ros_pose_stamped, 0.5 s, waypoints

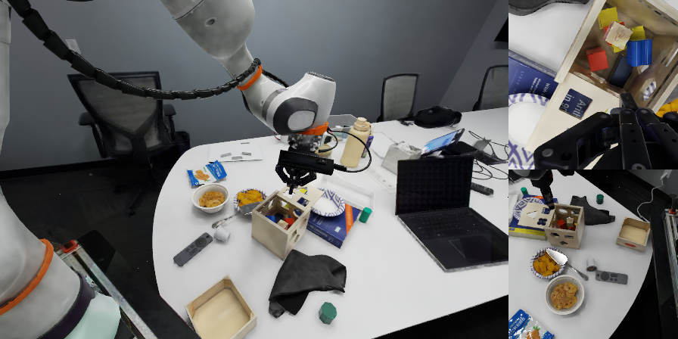R 559 -165 198, -6 5 -100, -39 92 7, 0. Camera 78 -348 644, 67 45 -59, 58 -82 2
pose: {position: {x: 0.5592, y: -0.1648, z: 0.1981}, orientation: {x: 0.201, y: -0.979, z: -0.032, w: 0.023}}
gripper: {position: 0.0000}

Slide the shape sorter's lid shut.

pose: {position: {x: 0.6945, y: -0.1787, z: 0.1844}, orientation: {x: -0.003, y: -1.000, z: -0.002, w: 0.005}}
